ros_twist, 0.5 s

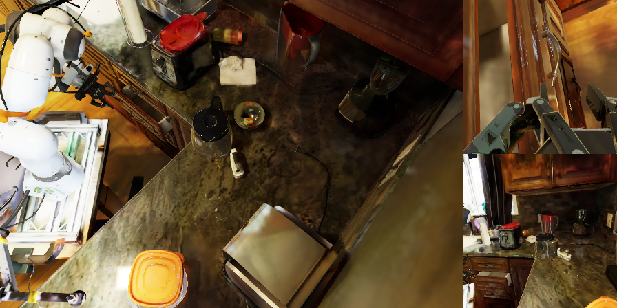R 71 464 148, 65 -20 -73, -69 -56 -46, 46. Camera 635 -477 1446, 1 45 -90, 100 -2 0

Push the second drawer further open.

twist: {linear: {x: 0.022, y: 0.079, z: -0.052}, angular: {x: 0.13, y: 0.11, z: 0.14}}
gripper: {position: 0.046}
